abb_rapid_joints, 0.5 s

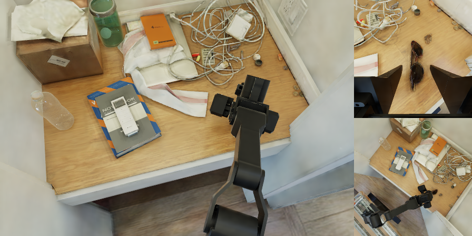R joints -28 123 88 -20 1 2, 469 -256 57, 49 -29 -82, -51 -86 0, 61. Camera 148 7 775, 42 -7 -91, -17 -99 0
MoveAbsJ [-28.3,123.1,87.5,-19.8,1.4,2.1], vmax, fine, tool0;
g_MoveTo 60.9;

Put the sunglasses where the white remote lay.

MoveAbsJ [-28.2,124.8,88.3,-19.1,1.5,2.2], vmax, fine, tool0;
g_MoveTo 61.7;
